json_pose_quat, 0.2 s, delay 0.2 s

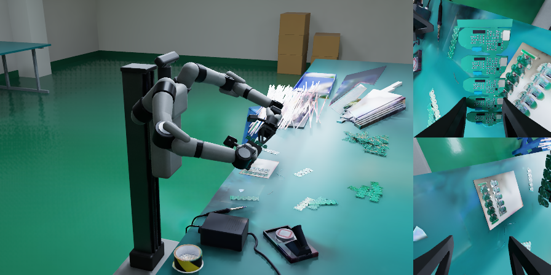R 431 -80 138, -24 76 -61, 37 65 66, 56. L 447 132 139, -18 -75 -64, -44 64 -63, 36. Base. Camera 800 -1645 819, -31 89 -34, 94 33 0
{"right": {"position": [0.431, -0.080, 0.138], "rotation": [0.191, -0.123, -0.888, -0.400], "gripper": 0.056}, "left": {"position": [0.447, 0.132, 0.139], "rotation": [0.175, 0.170, -0.888, 0.390], "gripper": 0.036}, "base": [0.000, 0.000, 0.000]}

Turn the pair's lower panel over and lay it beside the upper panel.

{"right": {"position": [0.434, -0.109, 0.120], "rotation": [0.143, -0.059, -0.943, -0.296], "gripper": 0.058}, "left": {"position": [0.450, 0.154, 0.125], "rotation": [0.127, 0.114, -0.946, 0.277], "gripper": 0.000}}
